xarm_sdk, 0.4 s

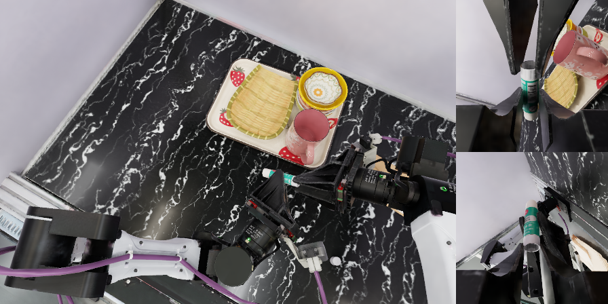R 319 -66 222, -7 89 -45, -36 -44 -82, 18. L 309 -30 205, 98 -20 7, -2 -45 -89, 18. Camera 148 1 766, 28 15 -95, 47 -88 0
right.set_servo_cartesian([319.0, -66.2, 221.9, -118.5, 20.7, -6.6])
right.set_gripper_position(177)
left.set_servo_cartesian([308.7, -30.4, 204.9, -85.3, -26.2, -103.5])
left.set_gripper_position(179)

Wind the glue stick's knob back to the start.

right.set_servo_cartesian([321.3, -65.7, 222.5, -163.9, 63.1, -66.9])
right.set_gripper_position(2)
left.set_servo_cartesian([308.8, -30.7, 204.5, -85.6, -25.4, -103.0])
left.set_gripper_position(0)
